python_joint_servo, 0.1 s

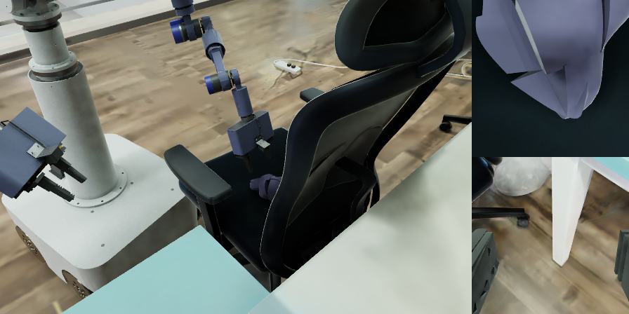R joints 9 26 3 -138 17 55 63, 374 -299 875, 63 34 -70, 48 -88 1, 41. L joints 33 85 -46 -79 2 66 -37, 429 258 581, 37 -4 -93, -14 -99 -1, 81. Camera 906 -510 1353, -46 62 -64, 80 60 0
right.servo_j([0.159, 0.454, 0.054, -2.401, 0.298, 0.958, 1.094])
right.gripper.move(0.041)
left.servo_j([0.576, 1.481, -0.805, -1.387, 0.034, 1.156, -0.649])
left.gripper.move(0.081)

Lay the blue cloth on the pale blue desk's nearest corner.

left.servo_j([0.585, 1.475, -0.800, -1.356, 0.032, 1.103, -0.642])
left.gripper.move(0.082)
